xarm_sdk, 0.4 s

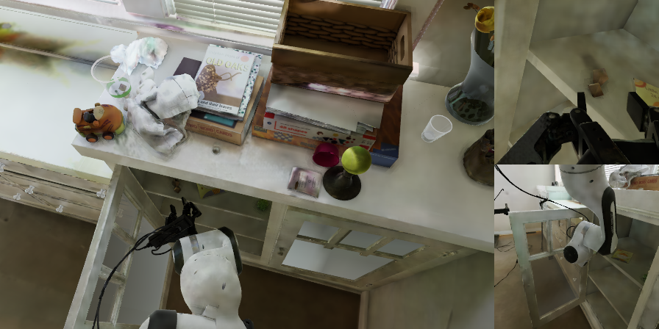R 723 74 48, 88 35 -33, 46 -82 35, 46. Camera 332 -178 1112, 46 1 -89, 3 -100 0
arm.set_servo_cartesian([723.3, 73.7, 47.8, 133.4, -61.4, 72.2])
arm.set_gripper_position(447)

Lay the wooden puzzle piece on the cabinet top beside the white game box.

arm.set_servo_cartesian([762.6, 81.2, 33.7, 181.3, -71.2, 18.2])
arm.set_gripper_position(444)
